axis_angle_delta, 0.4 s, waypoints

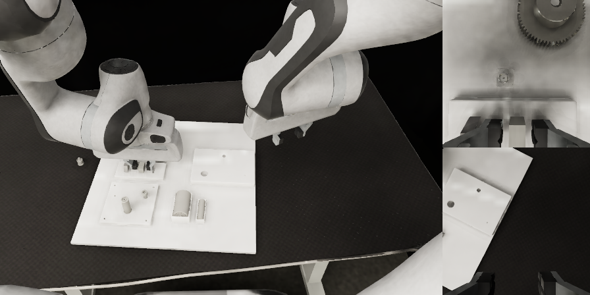R 428 -179 171, 0 0 -100, 34 -94 0, 38. L 493 144 29, 1 0 -100, -13 -99 0, 25. Camera -122 3 726, 69 -5 -73, -7 -100 0

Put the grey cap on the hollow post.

right position: 0.0 0.0 0.0; rotation: -0.30 0.46 0.84 0.1; gripper: 4.0
left position: 0.8 3.6 5.0; rotation: 0.44 -0.82 0.37 0.2
